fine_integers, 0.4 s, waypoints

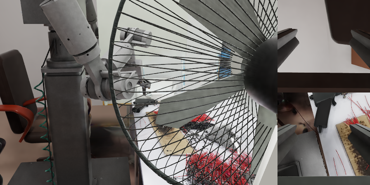R 237 125 121, 15 55 -82, 96 -27 0, 73. L -233 688 115, -72 68 -13, -70 -71 12, 74. Camera 143 -985 476, 9 95 -30, 100 -10 0
23699,12483,12136,-21508,-16237,-6699,7270,-23323,68811,11458,-18876,8948,17477,7352

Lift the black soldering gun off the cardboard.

23712,12472,12133,-21476,-16252,-6701,7377,-19727,61092,4334,-17233,14143,12252,7354
